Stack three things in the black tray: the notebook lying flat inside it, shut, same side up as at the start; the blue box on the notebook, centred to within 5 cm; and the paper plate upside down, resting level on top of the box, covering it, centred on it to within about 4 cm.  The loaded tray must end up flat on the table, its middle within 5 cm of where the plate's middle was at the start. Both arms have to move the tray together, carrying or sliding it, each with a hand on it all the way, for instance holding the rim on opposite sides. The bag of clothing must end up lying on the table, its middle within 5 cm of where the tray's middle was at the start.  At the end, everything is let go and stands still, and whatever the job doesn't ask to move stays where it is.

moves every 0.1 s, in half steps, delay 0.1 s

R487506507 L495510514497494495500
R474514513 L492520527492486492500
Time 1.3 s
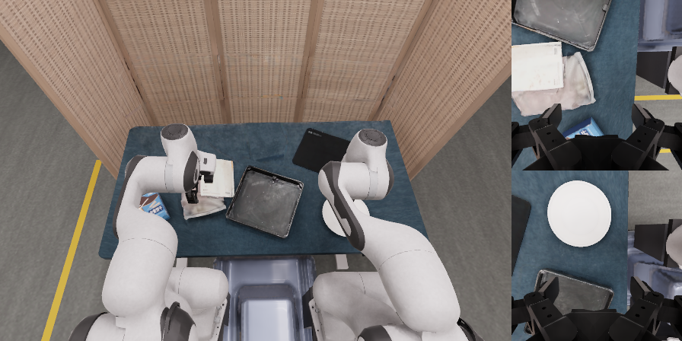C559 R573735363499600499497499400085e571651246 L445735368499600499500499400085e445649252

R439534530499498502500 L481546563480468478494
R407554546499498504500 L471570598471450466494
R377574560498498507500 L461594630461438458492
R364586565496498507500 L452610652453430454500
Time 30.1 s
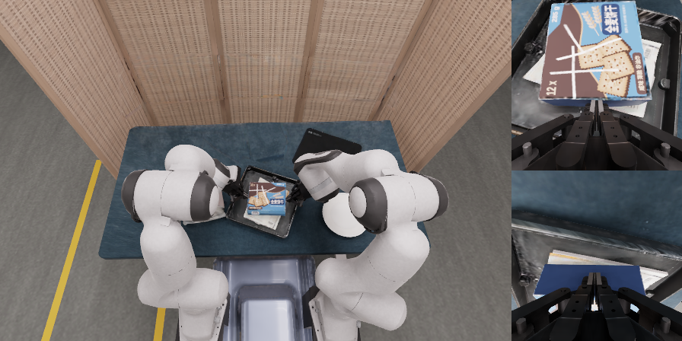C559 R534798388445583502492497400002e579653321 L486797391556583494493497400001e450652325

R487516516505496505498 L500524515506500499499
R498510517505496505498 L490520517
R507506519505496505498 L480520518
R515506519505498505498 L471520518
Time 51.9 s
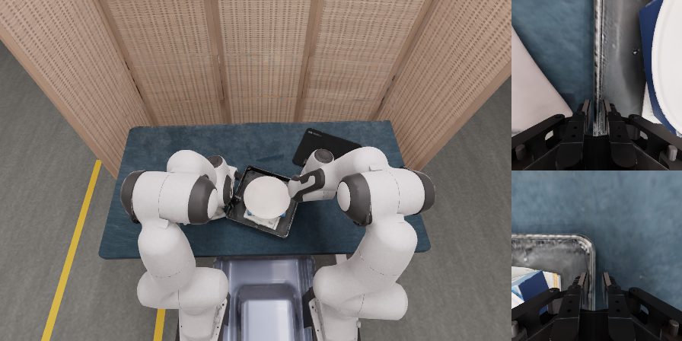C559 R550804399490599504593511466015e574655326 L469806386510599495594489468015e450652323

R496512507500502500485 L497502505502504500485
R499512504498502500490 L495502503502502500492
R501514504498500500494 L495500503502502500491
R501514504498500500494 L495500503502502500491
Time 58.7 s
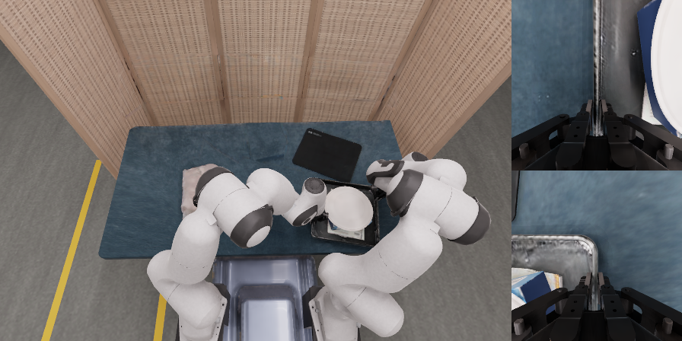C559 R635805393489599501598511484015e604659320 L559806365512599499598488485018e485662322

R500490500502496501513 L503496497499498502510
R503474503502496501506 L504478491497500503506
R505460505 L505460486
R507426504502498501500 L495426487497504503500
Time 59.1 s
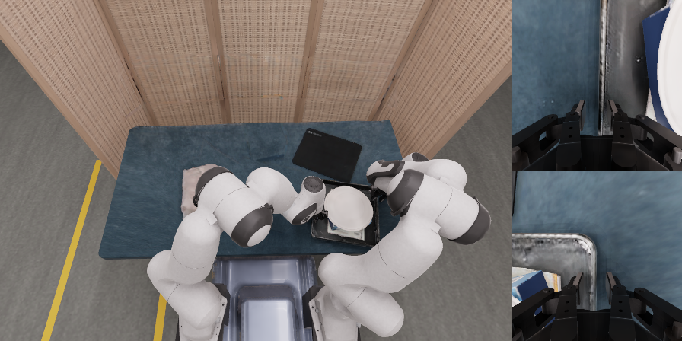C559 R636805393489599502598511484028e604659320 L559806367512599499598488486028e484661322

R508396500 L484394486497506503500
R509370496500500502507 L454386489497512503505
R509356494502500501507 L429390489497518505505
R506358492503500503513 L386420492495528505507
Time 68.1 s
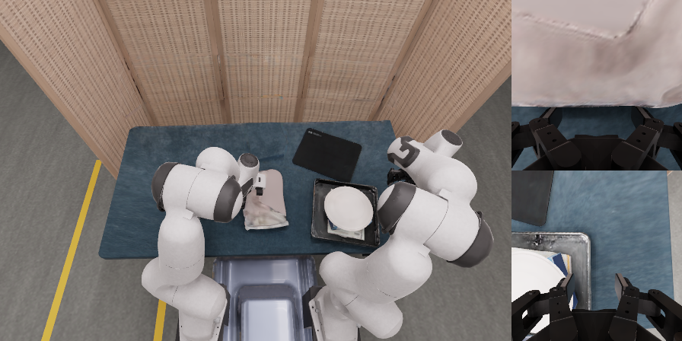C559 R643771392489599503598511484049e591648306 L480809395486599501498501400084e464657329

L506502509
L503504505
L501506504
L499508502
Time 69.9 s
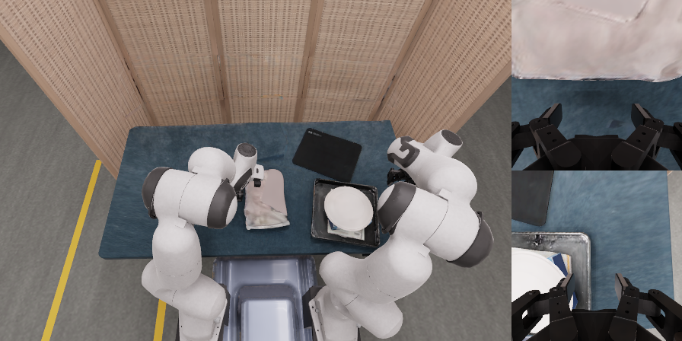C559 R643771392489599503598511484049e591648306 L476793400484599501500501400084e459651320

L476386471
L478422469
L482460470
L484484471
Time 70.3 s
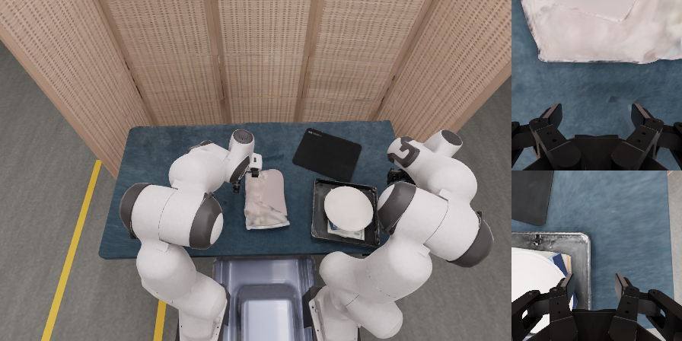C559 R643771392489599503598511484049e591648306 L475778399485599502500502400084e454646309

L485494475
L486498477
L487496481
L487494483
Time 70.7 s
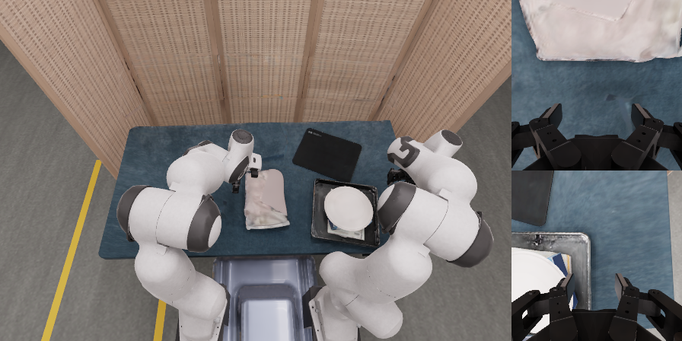C559 R643771392489599503598511484049e591648306 L475778398485599501499501400084e453646308

L490492484
L495492487
L499492490
L503496495
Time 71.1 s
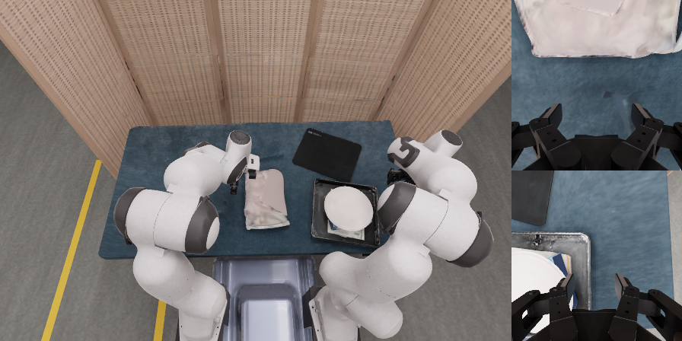C559 R643771392489599503598511484049e591648306 L473777396485599501499501400084e452645306

hold
hold
L499504502
L499504502
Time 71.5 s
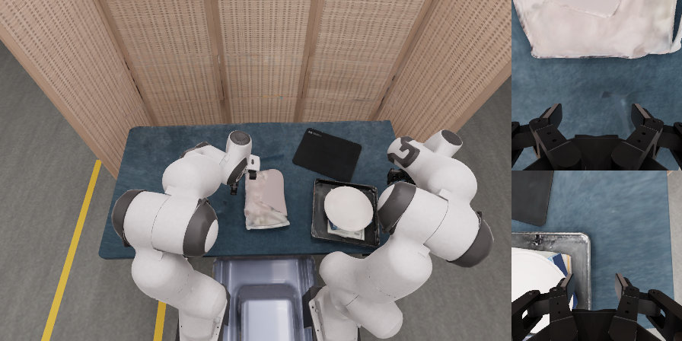C559 R643771392489599502598511484049e591648306 L473777396485599501499501400084e452645305

L499504502
L501504504
L501504504
L501504504
L501504504
L501504504
L501502504
L501502504
L501500504
L501500506
L501498506
L501498506
L501498504
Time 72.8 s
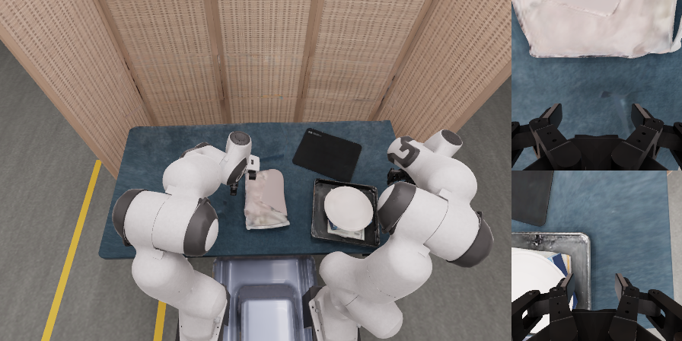C559 R643771392489599503598511484049e591648306 L473777396485599501499500400084e452645306

hold
hold
hold
hold
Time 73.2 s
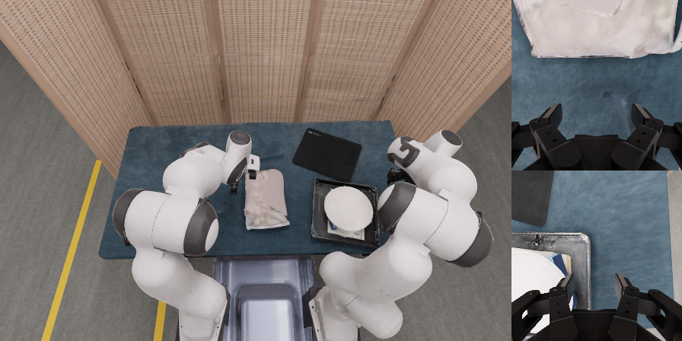C559 R643771392489599503598511484049e591648306 L473777396485599501499501400084e452645306

done
